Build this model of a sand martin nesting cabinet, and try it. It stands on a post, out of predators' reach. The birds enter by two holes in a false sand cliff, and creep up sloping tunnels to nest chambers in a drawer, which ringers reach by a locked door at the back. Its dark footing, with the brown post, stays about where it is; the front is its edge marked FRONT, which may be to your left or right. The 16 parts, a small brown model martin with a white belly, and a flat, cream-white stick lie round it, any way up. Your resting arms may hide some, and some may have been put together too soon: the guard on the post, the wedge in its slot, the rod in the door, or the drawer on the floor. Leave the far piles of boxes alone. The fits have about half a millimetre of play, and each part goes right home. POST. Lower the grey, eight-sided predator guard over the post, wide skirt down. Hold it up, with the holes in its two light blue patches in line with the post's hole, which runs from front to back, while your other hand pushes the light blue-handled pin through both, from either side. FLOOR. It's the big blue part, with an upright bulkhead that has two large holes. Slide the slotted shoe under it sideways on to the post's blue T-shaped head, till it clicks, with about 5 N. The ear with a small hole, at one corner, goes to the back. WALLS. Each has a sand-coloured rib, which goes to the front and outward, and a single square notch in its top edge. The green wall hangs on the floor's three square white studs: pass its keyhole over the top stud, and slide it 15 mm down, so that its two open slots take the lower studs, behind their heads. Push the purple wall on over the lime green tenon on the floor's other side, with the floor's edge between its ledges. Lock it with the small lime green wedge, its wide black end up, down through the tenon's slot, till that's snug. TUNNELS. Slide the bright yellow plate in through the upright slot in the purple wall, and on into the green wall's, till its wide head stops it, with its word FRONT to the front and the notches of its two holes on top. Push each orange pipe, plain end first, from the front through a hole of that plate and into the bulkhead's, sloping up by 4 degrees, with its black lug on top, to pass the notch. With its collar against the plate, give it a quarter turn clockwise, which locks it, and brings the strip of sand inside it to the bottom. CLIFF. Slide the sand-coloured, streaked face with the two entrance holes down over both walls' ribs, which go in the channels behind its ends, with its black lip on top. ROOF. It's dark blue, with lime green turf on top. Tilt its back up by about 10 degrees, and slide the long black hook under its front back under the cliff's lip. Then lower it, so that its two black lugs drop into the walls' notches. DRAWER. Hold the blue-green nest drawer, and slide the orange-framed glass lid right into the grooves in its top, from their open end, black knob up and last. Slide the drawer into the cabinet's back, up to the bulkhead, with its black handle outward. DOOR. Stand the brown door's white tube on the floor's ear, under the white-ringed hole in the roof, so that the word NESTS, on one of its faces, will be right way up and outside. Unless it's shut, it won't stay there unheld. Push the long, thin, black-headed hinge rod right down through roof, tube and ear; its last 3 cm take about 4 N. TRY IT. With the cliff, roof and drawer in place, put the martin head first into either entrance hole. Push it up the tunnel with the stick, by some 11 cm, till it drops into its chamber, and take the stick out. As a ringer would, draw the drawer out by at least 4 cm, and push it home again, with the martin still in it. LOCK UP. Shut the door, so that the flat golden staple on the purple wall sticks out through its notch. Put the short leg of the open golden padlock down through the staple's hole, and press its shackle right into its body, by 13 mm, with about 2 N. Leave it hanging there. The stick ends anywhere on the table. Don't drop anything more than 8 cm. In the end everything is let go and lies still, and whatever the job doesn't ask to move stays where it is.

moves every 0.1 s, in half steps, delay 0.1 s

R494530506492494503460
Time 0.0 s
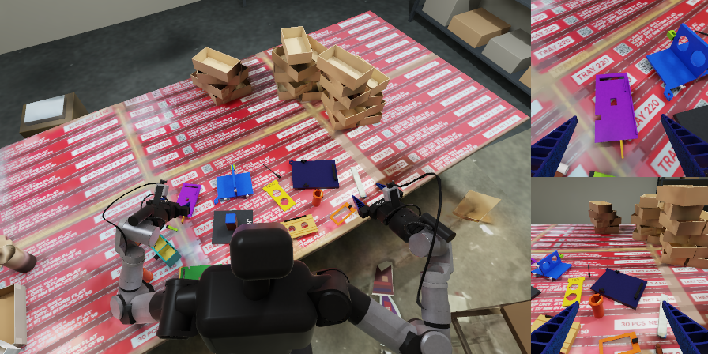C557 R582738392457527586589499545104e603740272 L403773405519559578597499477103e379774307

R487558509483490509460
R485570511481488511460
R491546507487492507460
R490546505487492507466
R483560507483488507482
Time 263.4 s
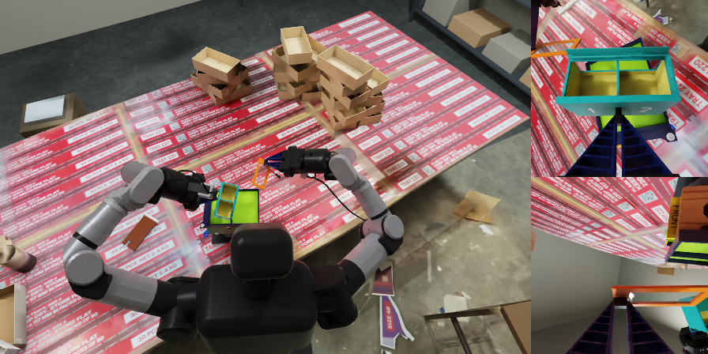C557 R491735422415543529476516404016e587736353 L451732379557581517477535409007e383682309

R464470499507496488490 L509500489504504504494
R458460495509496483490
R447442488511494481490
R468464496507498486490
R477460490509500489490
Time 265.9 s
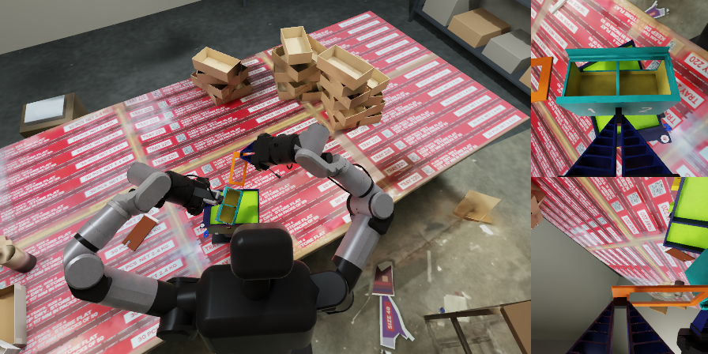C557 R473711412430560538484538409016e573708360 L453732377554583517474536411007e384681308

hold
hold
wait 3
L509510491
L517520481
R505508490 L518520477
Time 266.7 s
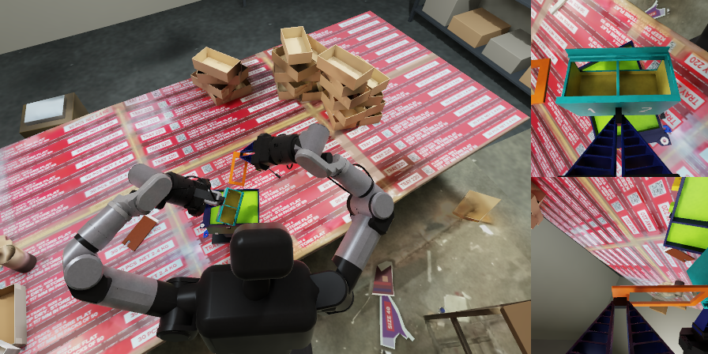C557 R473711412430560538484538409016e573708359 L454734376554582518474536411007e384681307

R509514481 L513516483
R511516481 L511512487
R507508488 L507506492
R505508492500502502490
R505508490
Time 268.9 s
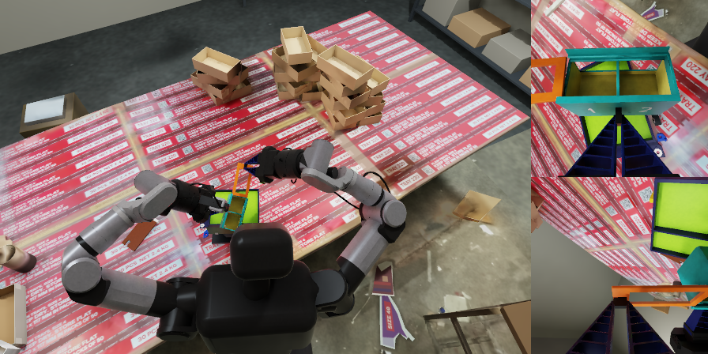C557 R476717404430559540481539410016e582710355 L457737372554583517474536411007e383681306

R494500496
R498502494500502502490
R499504492500504502490
R499504490498504502490
R499504490
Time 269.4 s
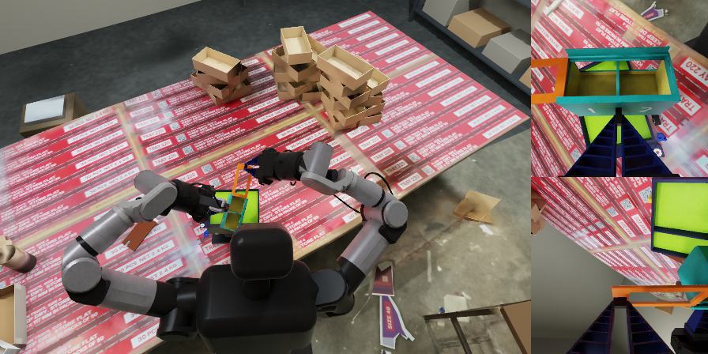C557 R476717403430559542479538410016e583710354 L457737372554583517474536410007e383681306

R499504492500502504490
R501504492498504504490
R501506488
R501506488500504502490
R503506490
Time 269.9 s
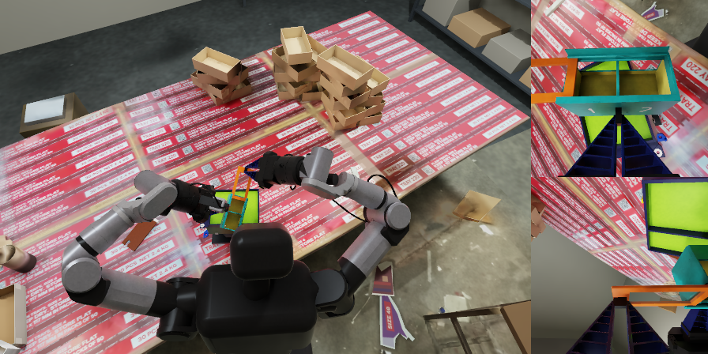C557 R476718401430558543475536410016e584710352 L457737372554583517474536411007e383681306

R501506490500502502490
R503506492498504502490
R502504496
hold
hold
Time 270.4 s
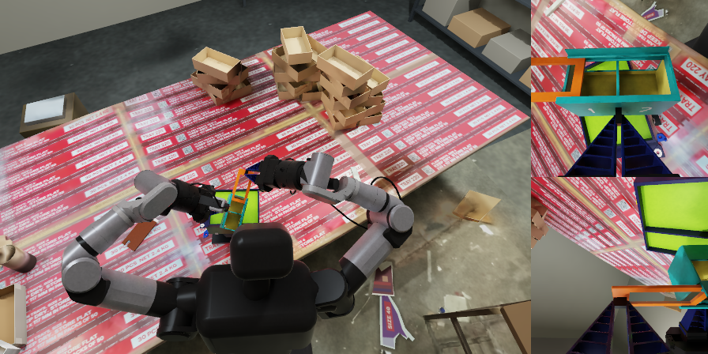C557 R477719399431557544472535411016e586710351 L457737372554583517474536411007e383681306

hold
R495508484
R490514469
R489518461
R489516461
R489516459
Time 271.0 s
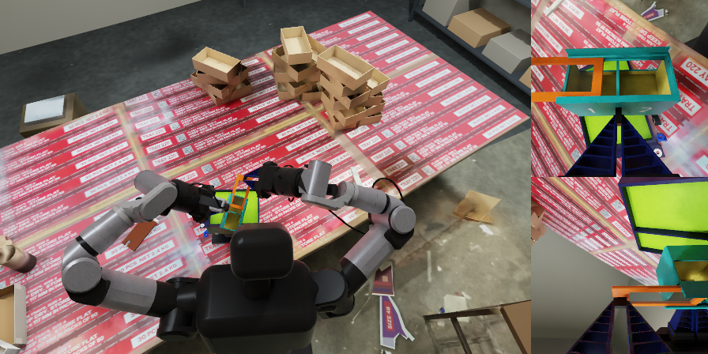C557 R475722394431557545471535411016e587709350 L457737372554583517473536411007e383681306

R487518457
R487516461
R489516463
R492510475
R494510477
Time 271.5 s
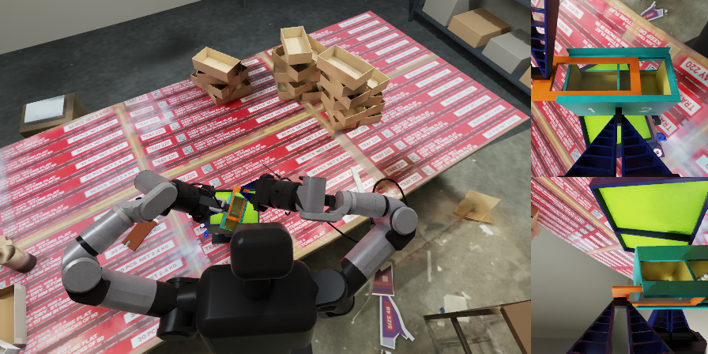C557 R473725385431557545471535411016e588708349 L457737372554583517473536411007e383681306

R494508477
R494508477
R493508481
R495506488
R497504490
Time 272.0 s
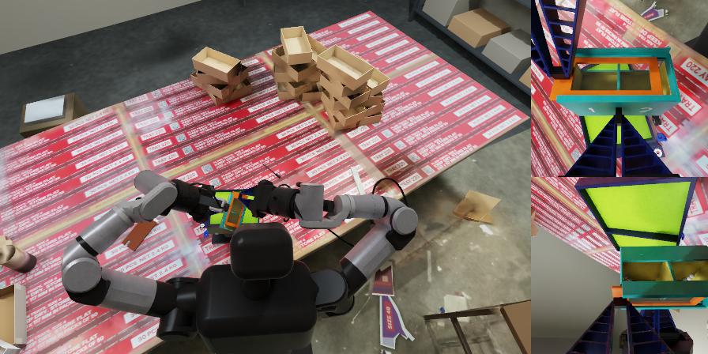C557 R471727380431557545471536411016e587707348 L457737372554583517474536411007e383681306

R497506488
R495506488
R495506488
R495506488
R497504490
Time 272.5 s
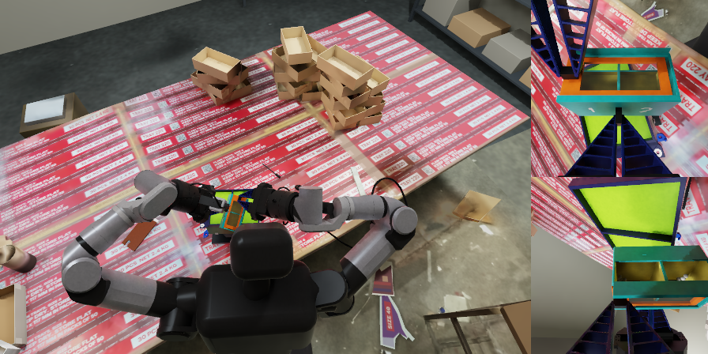C557 R471728378431557545471536411016e587707349 L457737372554583517474536411007e383681306

R496504494
R496504494
R498504494
R498504494
R498504494
R498504494
R498502496
R498502496
R498502496498498500515
R498502496498498500515
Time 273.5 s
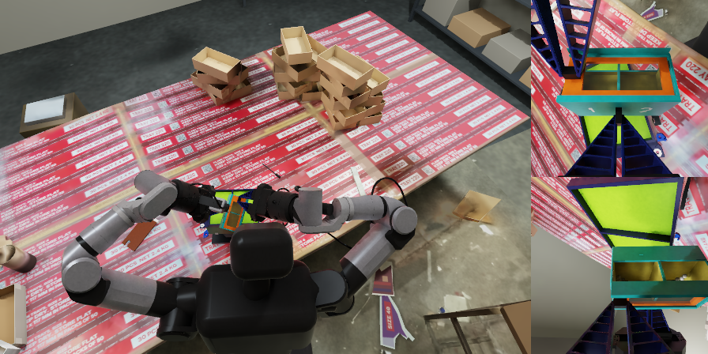C557 R471728378431557545472536411017e587707349 L457737372554583517473536411007e383681306

R498502498500500500511
hold
hold
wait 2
R514488497
R528478494
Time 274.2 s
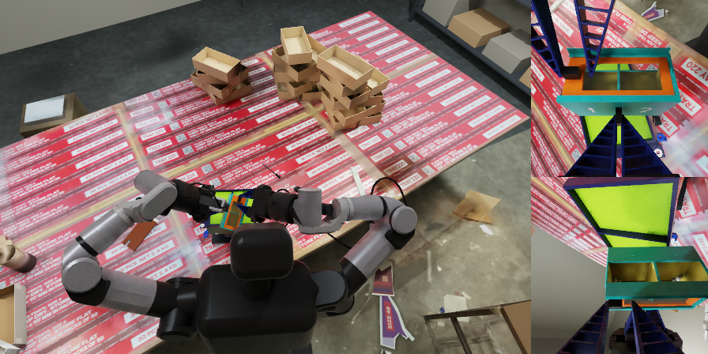C557 R471728377431557544472535411030e588707348 L457737372554582517474536411007e383681306

R541464509500502504500
R548456523497504508500
R540464523497506508500
R531484538496508506500 L481492515494496494494
R530500556494510506500 L462484529489492485494
